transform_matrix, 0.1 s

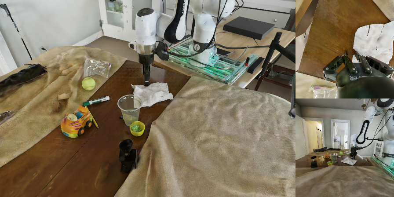R 388 -77 20, -1 1 -100, 69 72 0, 35. Camera 1005 491 605, -57 -51 -64, -68 74 1
matrix: -0.721 0.693 -0.011 0.388 0.693 0.721 0.007 -0.077 0.013 -0.003 -1.000 0.020; gripper: 0.035

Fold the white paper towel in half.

matrix: -0.721 0.693 -0.012 0.388 0.693 0.721 0.007 -0.077 0.014 -0.003 -1.000 0.011; gripper: 0.000
